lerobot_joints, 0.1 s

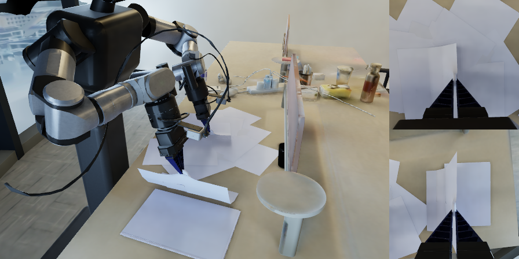R joints -47 -66 47 -132 -53 89 -12, 339 -214 145, 34 -3 -94, -12 -99 -1, 8. L joints -46 62 -63 -126 40 80 2, 329 203 68, 34 6 -94, 18 -98 0, 8. Camera 581 -944 694, -23 85 -47, 96 26 0
{"right_j1.pos": -47.3, "right_j2.pos": -65.6, "right_j3.pos": 46.8, "right_j4.pos": -131.8, "right_j5.pos": -53.3, "right_j6.pos": 89.1, "right_j7.pos": -11.9, "right_grip.pos": 8, "left_j1.pos": -46.3, "left_j2.pos": 62.0, "left_j3.pos": -63.3, "left_j4.pos": -125.6, "left_j5.pos": 39.8, "left_j6.pos": 80.4, "left_j7.pos": 2.0, "left_grip.pos": 8}

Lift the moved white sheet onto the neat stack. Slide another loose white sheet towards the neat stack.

{"right_j1.pos": -37.7, "right_j2.pos": -77.0, "right_j3.pos": 43.7, "right_j4.pos": -128.2, "right_j5.pos": -54.8, "right_j6.pos": 74.9, "right_j7.pos": -21.9, "right_grip.pos": 0, "left_j1.pos": -49.4, "left_j2.pos": 51.1, "left_j3.pos": -62.3, "left_j4.pos": -120.3, "left_j5.pos": 39.0, "left_j6.pos": 85.7, "left_j7.pos": 6.2, "left_grip.pos": 0}
